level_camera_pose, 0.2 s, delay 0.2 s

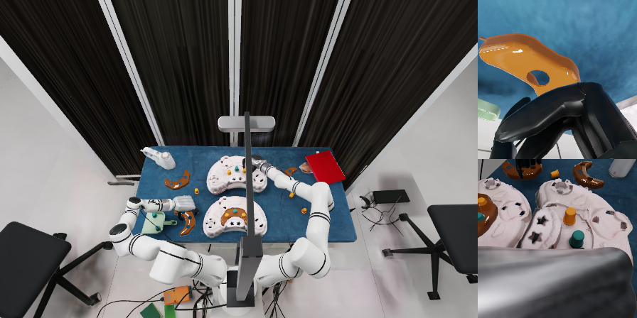R 55 1159 718, -68 71 -21, -33 -4 94, 16, tips -12 96 112, -28 114 140, -35 81 101, -52 80 94, -58 82 63. L -241 1255 487, 13 91 -39, 91 4 41, 62, tips 11 82 134, 24 132 149, 29 81 93, 42 77 76, 60 72 74. Camera 1278, 2 83 56, 100 -2 0
R514790429432571479467496594016t500500500i500500500m500500500r500500500l500500500 L440814372513591461591504541062t500500500i500500500m500500500r500500500l500500500

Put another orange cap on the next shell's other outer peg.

R514790429432571480468496595031t499499502i500503501 L440816372514591461591504542057t500501499
